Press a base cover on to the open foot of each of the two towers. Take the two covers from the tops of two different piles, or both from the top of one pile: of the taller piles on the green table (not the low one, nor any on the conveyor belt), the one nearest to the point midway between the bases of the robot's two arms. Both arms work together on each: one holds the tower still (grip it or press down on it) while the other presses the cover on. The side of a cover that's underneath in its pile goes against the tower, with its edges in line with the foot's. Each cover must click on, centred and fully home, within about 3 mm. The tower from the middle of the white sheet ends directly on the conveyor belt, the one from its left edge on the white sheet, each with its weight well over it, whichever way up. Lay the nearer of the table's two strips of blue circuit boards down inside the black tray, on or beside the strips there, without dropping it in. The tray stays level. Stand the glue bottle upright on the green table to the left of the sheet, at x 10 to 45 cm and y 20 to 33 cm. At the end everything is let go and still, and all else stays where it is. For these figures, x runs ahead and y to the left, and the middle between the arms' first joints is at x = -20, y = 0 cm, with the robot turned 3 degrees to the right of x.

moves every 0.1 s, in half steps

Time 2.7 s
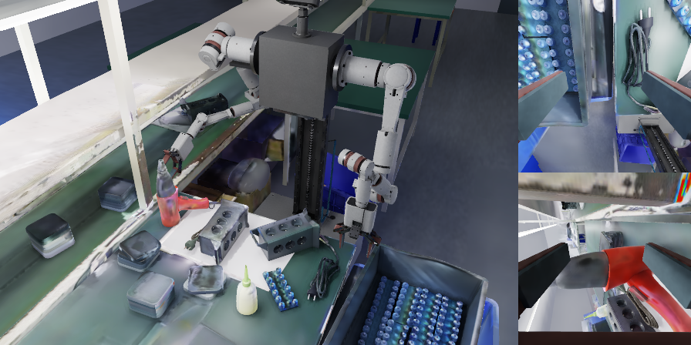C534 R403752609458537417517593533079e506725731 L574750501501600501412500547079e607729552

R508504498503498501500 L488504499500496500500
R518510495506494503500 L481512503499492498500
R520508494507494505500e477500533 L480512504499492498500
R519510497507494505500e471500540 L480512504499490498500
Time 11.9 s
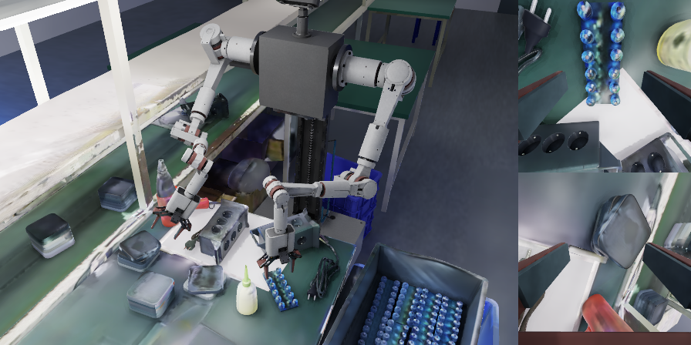C534 R414765539446584496416446504079e440717626 L516776502500600500406500467079e587718546

R486506496507496505500
R489504497505498504500
R491508500
R492512502
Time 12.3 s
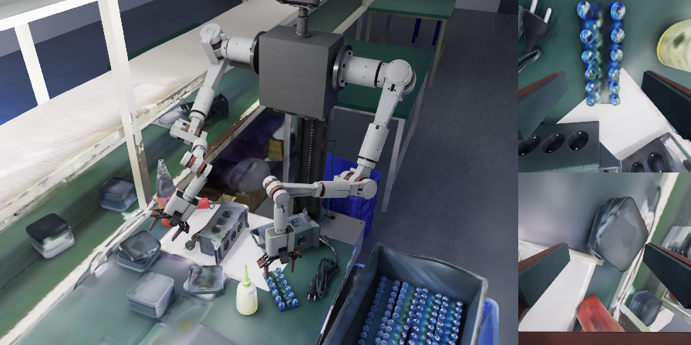C534 R412766538445583497417445501079e440715624 L516776502500600500406500467079e587718546

R492512502503498501500
R492512502
R493510504
R493508504
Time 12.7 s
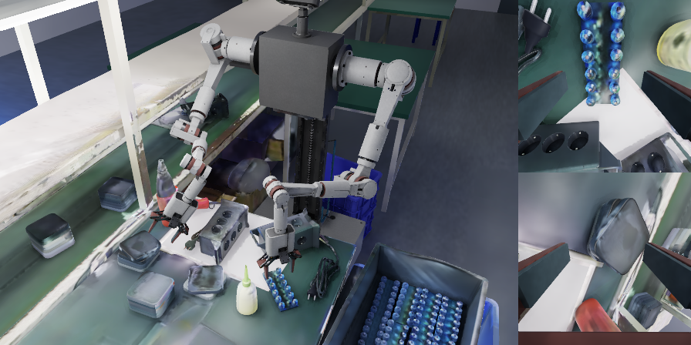C534 R412767538445583497417445500079e440715624 L516776502500600500406500467079e587718546

R492508502502500504500
R493508504
R493508504
R495508503
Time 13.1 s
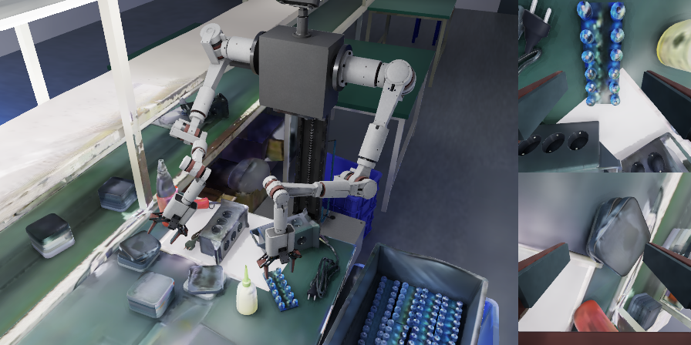C534 R411769538444583497417444499079e440716624 L516776502500600500406500467079e587718546

R495506503
R495506503
R495506503
R495506503 Le507496492
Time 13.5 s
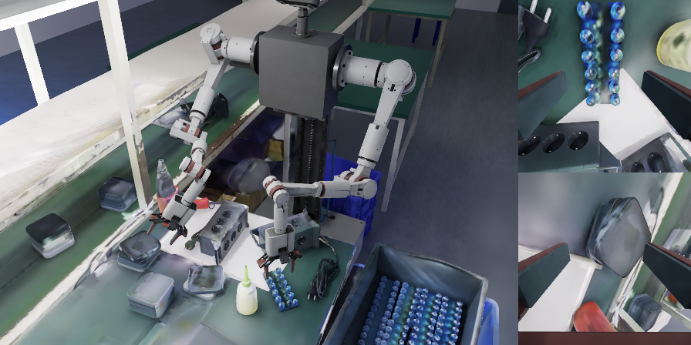C534 R410770537444583497417444499079e440716624 L516776502500600500406500467079e587718546

R493506504 Le507496492
R493506504503500501500
R495506503
R495506503
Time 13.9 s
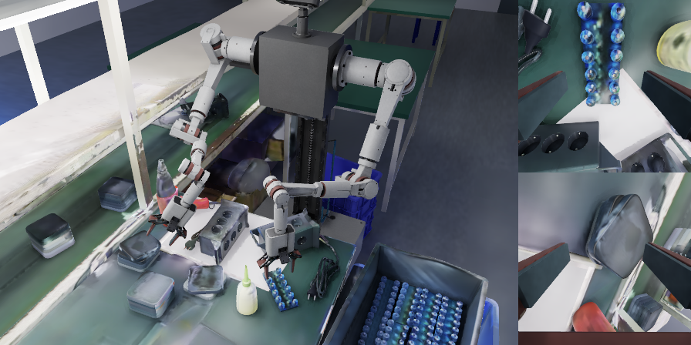C534 R409771538444583498417444499079e440715624 L516776502500600500406500467079e587718545

R495506503
R495506503
R496504505
R497502504
